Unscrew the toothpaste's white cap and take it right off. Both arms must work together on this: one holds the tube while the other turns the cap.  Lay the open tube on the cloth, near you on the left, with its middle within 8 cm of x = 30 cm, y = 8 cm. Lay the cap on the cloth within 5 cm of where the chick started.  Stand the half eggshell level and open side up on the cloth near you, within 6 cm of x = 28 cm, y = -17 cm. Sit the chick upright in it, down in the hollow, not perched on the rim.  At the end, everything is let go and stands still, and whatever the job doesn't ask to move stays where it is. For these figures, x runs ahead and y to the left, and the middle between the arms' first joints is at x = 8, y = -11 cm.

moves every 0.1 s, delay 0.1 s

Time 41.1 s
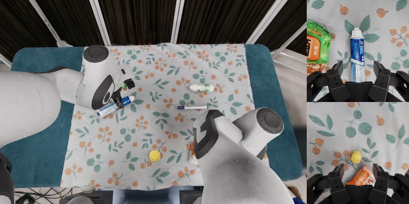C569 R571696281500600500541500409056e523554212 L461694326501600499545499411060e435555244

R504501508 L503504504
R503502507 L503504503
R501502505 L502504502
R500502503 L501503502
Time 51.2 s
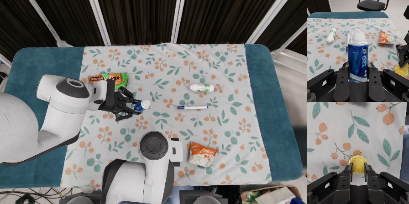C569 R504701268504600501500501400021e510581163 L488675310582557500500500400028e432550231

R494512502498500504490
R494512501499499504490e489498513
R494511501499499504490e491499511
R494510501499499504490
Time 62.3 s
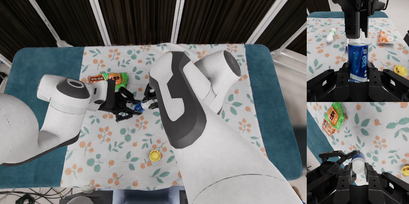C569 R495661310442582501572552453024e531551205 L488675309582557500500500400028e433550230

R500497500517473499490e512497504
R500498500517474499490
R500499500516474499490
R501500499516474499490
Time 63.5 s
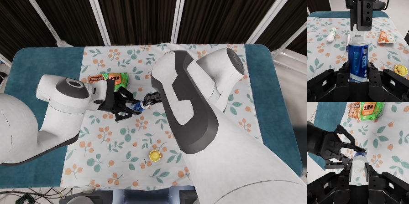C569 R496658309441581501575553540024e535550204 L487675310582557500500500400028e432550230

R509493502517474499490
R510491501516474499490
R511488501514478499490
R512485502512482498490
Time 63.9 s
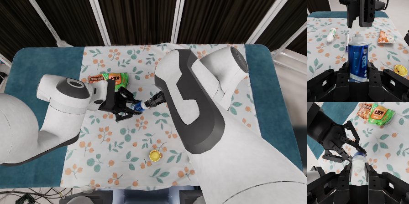C569 R498657309441581501561544566024e536550203 L488675310582557500500500400028e433550230

R511483502510484498490
R511483502510485498490
R508486501507489498490
R506490501504493498490
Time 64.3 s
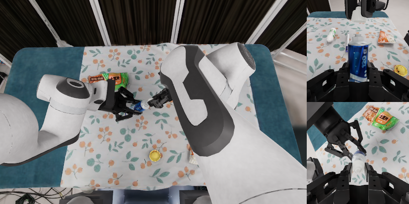C569 R500653309441581501551537577024e536550202 L488675310582557500500500400028e433550230

R504494501502496498490
R503495501501497498490
R503496501501497498490
R504496502501497498490
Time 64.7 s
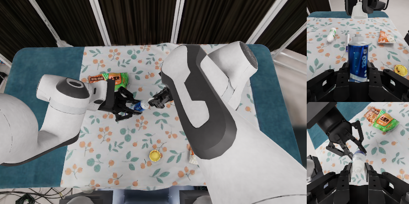C569 R500653309441581501550536579024e536551201 L487675310582557500500500400028e433550230

R503496502
R503496502
R502498501
R502499501
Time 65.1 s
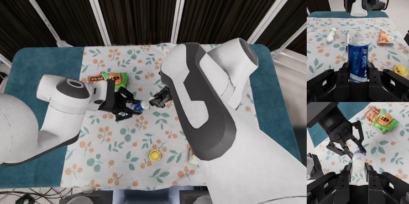C569 R501652310442582500549535580024e536551201 L487675310582557500500500400028e433550230

hold
hold
hold
hold
hold
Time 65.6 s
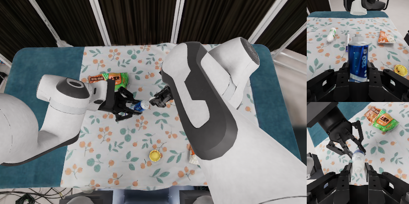C569 R501652310442582500549535580024e536551201 L487675310582557500500500400028e433550230

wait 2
R503503499
R507506497500501498490
R520514493500502495490 L498502498500499501490
R531522489499503492490 L495503496499497503490
R547533483499505488490 L488508490497494509490
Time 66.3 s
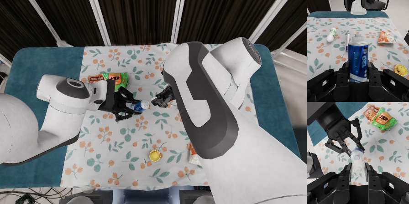C569 R504653309444583500550534580024e536551201 L487675310582557500500500400028e433550230

R559541480499506485490 L482513484495490514490
R568546478500507482490 L473518474493486521490
R572548476500508481490 L466520465492483527490
R573548475501508480490 L460520459491481531490
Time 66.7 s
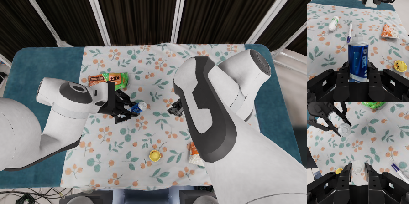C569 R523665303457590499559529575024e534551201 L482681307572569505514493401028e434550226

R573547475501507480490 L457519456490480534490
R573547475501507480490e498500505 L455518455490480534490
R573547476500507480490e503498513 L454518456491479535490
R571549476500507480490 L454519458492479534490
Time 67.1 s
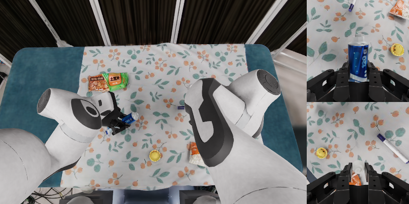C569 R545678296475597501568517571024e533551203 L471689297546589506536488408028e439549216

R569551477499507481490 L453520459492479534490
R560553480499507484490 L455523464493481531490
R551555483499507486490 L456526469494482529490
R535554489499506490490 L462528477496486523490
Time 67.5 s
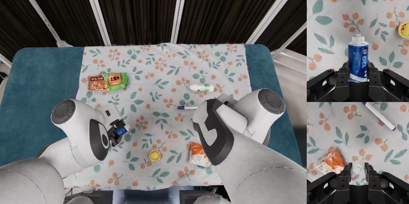C569 R563690290492600501573505568024e535550209 L463695287519598502554491416028e443549210

R522552493500505494490 L469530483498490517490
R508547499501504498490 L480531490499494510490
R499542502502503501490 L488532493500497505490
R493533504502503503490 L495528495
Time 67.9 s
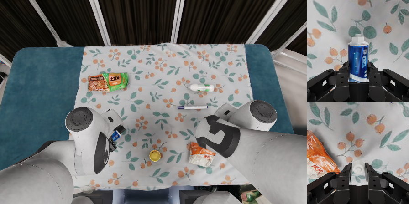C569 R573702287503600499575499566024e546549224 L454702283501600501563500423028e445550215

R489526505503503504490 L499523495
R487518506503504505490 L501517495
R488513508503504504490 L502512495
R490508508503503504490 L501508495
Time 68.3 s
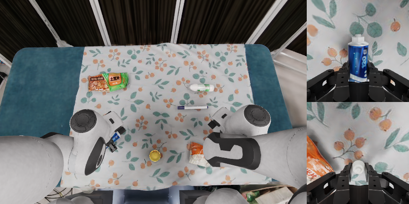C569 R573709286503600498575499566024e560551232 L453708283500600500564500423028e439550227

R491505508503503503490 L501505495
R489504507503503503490 L500503495
R489503507503502503490 L499502496
R489503506503502503490 L498501496
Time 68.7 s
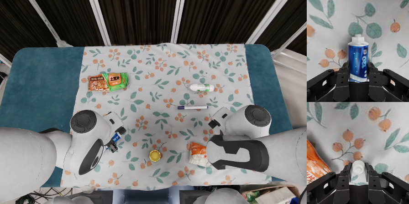C569 R573710286502600498576500566024e564551233 L454709283501600500564499423028e435551231

R491503505502502502490 L498502495
R492502503 L498502495
R492502503 L498501496
R492502503 L498501498
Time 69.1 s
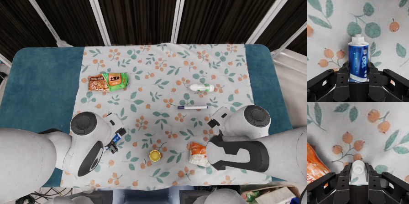C569 R573710287502600499576499565024e564551233 L454710282501600501564500423028e435551231

R492502503
R492502503
R492502503
R492502503
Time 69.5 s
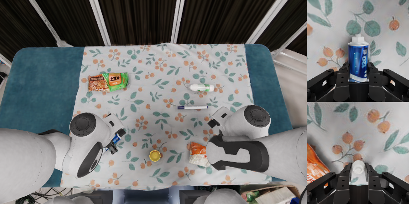C569 R573710287502600499576499564024e564551233 L454710281501600501564500423028e435551231

R492502503
R492502503
R492502503
R496502502
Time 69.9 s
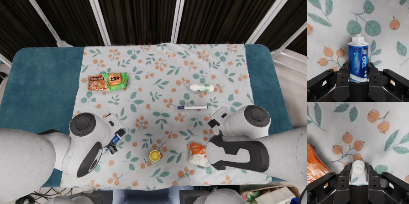C569 R573710287502600499577499564024e564551233 L453710281501600501564500423028e435551231

R500501500
R500501500501500502524 L500500501499499500530
R500501500501500502524 L500500501499499500530
R500501500501500502524 L501500501499500500530
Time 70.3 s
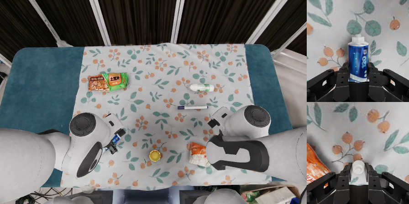C569 R573710287501600500577499564028e564551233 L453710281501600501564500423032e435551231

R500501499501499502516 L501500500499500500522
R501501499501499501508 L501500500499500500513
R501501498
R501500497
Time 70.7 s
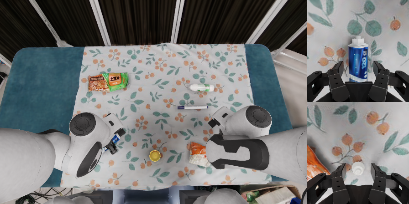C569 R573711288500600501577500564048e565552234 L453710282501600501564500423058e435551231

R501500497
R501500497
hold
hold
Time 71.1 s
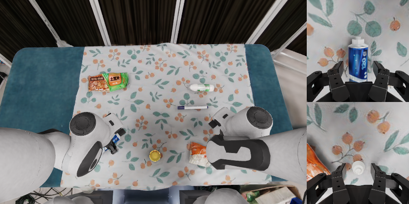C569 R573711287499600501577500564048e566552234 L454710282501600500564500423058e435551231

hold
hold
R501495500 L500496500
R501492500 L501492500
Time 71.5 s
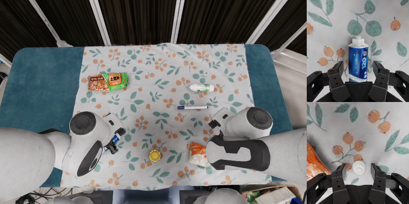C569 R573711287499600501577500564048e565552233 L453710282501600500565499424058e435551230

R502480500 L501481500
R504470498 L498469501502503503500
R504454496499499497500e407493447 L495452504504504504500
R502439497499498497500e397498428 L492438507505504505500
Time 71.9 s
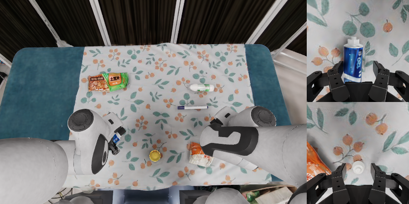C569 R573708287497600501578502563048e557551230 L456707280505600495566493426058e441550223

R499430502500497497500 L490432509506503505500
R499427505501498496500 L489430508507503505500
R499440503501499497500 L489442505507502504500
R497454500 L489456502506502503500
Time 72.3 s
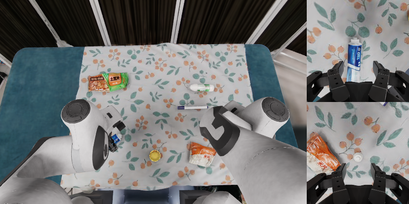C569 R574692287499600500577501564048e534551214 L456691281503600496565495424058e450552197

R495472499 L489473500505501503500
R494484499 L490486499503501502500
R493492499500499503500 L490494499502501502500
R492495499500499504500 L491497498
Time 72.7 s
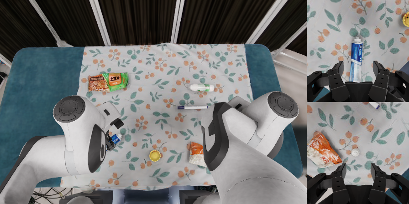C569 R575684287503600501577497564048e525554205 L456683282502600499565498424058e452556184

R491496499500499504500 L491498498
R491496500500500503500 L491498499
R492496500 L491498499
R495497501 L493499499
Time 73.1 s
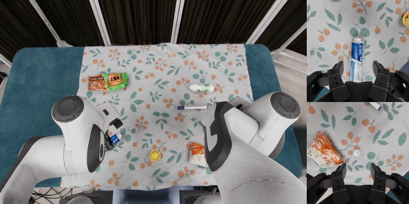C569 R574684287500600501577499564048e525554204 L455683282502600499565498424058e452556183

R498497501 L495499499
R500498501 L497499499
hold
hold
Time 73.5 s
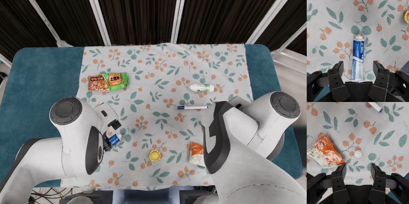C569 R573683287500600501576500565048e524554203 L454682282500600500564500423058e453557182

hold
hold
hold
hold
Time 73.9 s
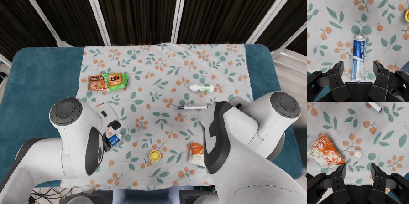C569 R573683287500600501576499565048e524554202 L453682282500600500564500423058e453557181

hold
hold
hold
hold
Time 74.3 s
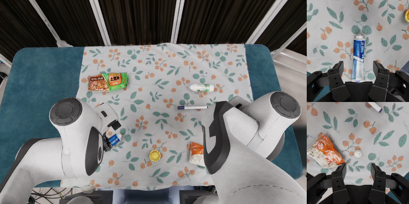C569 R573683287500600501576499565048e524554202 L453682282500600500564500423058e453557181

hold
hold
hold
hold
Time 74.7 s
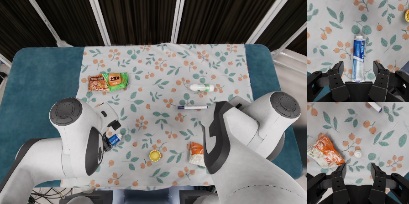C569 R573683287500600501577499564048e524554202 L453682282500600500564500423058e453557181

hold
hold
hold
hold
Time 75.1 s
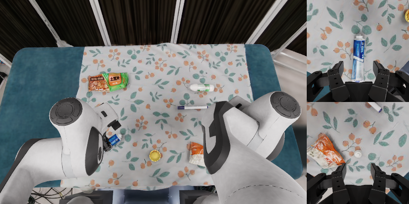C569 R573683287500600501577499564048e524554202 L453682281500600500564500423058e453557181

done
